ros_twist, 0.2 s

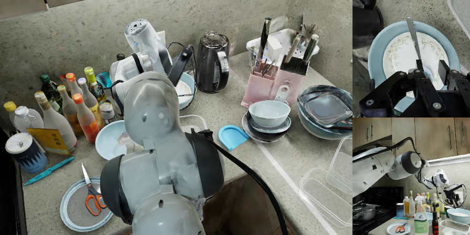R 801 -229 161, 16 -35 -92, -63 68 -36, 30. Camera 78 11 877, 61 -21 -76, -34 -94 -1

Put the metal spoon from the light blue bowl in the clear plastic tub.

twist: {linear: {x: 0.009, y: -0.002, z: -0.005}, angular: {x: -0.02, y: -0.02, z: 0.03}}
gripper: {position: 0.031}
